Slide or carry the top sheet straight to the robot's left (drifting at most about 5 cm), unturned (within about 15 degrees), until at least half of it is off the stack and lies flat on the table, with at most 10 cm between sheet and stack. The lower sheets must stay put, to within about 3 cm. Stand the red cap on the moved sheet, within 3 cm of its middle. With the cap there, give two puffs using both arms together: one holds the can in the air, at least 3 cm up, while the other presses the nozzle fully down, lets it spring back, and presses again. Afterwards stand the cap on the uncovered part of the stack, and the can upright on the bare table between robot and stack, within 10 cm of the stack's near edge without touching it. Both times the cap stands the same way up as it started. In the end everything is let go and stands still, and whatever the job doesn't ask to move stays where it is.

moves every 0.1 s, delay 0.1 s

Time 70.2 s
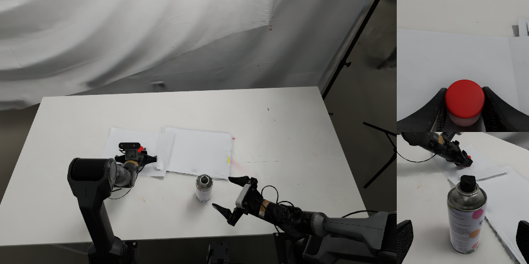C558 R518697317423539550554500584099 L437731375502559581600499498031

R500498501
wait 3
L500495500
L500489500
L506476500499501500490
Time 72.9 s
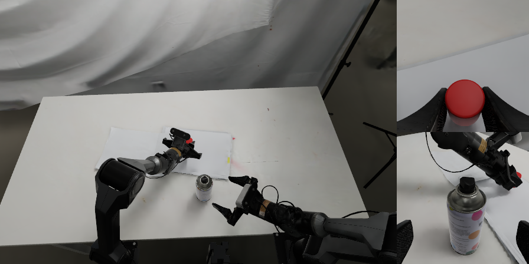C558 R518697317422539550554500584099 L490724380536560572590500456031

L504509500
L503507501
L501507501
L501507501
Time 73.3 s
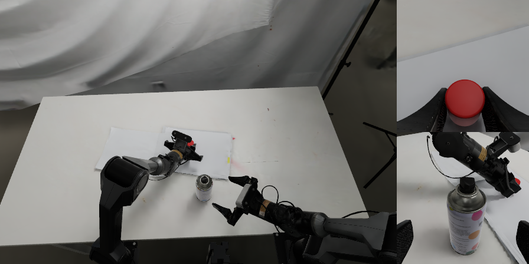C558 R518697317422539550554500584099 L491728379536560571589500455031

L500506501
L500503500
hold
hold
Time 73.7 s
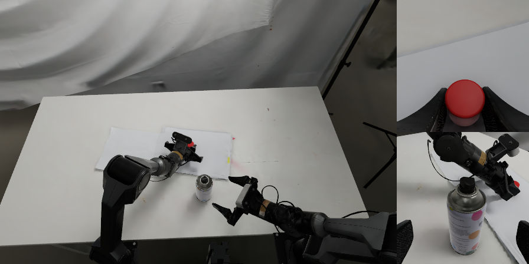C558 R518697317422539550554500584099 L491730380536560571589500455031

hold
hold
L500500500500500500531
L500500500500501500531
L500500500500500500525
